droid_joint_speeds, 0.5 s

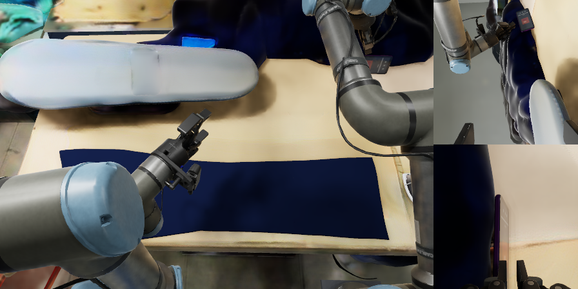R joints -84 -152 -28 -103 67 -263, 830 -469 112, -17 -43 -89, -98 2 18, 13. L joints -79 -102 -154 64 45 102, 439 74 263, 79 -59 -16, -9 15 -98, 87. Camera 15 5 960, 46 5 -89, 3 -100 -5

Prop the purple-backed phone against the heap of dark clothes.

[0.12, 0.49, -0.61, 0.08, 0.02, 0.13, 0.53, 0.00, 0.00, 0.00, 0.00, 0.00, 0.00, 0.00]
